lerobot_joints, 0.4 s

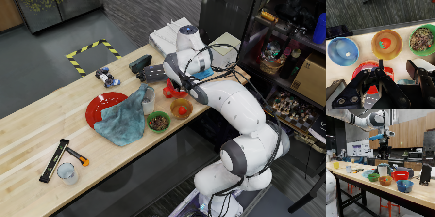R joints -19 -26 -5 -124 -2 99 -4, 380 -180 217, -1 0 -100, 33 94 -1, 49. Camera -121 493 1246, 39 -42 -82, -73 -69 0
{"j1.pos": -19.0, "j2.pos": -26.1, "j3.pos": -5.1, "j4.pos": -123.9, "j5.pos": -2.3, "j6.pos": 98.8, "j7.pos": -4.2, "grip.pos": 56}

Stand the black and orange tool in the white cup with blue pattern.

{"j1.pos": -12.7, "j2.pos": -21.7, "j3.pos": -1.6, "j4.pos": -125.6, "j5.pos": -2.6, "j6.pos": 111.8, "j7.pos": 1.7, "grip.pos": 57}
